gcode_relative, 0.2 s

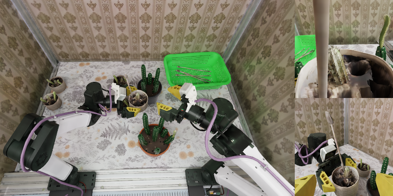R 214 -91 358, 60 80 -5, 80 -60 0, 69. L 286 10 222, 5 -100 -4, -100 -5 -2, 83. Camera -91 -12 840, 54 -3 -84, -3 -100 2

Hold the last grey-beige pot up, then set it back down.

T1 G91 G1 X1.6 Y2.3 Z1.5 A0.1 B-0.4 C-0.4 S70.4
T2 G91 G1 X0.0 Y-0.2 Z0.4 A0.0 B0.0 C0.0 S72.5
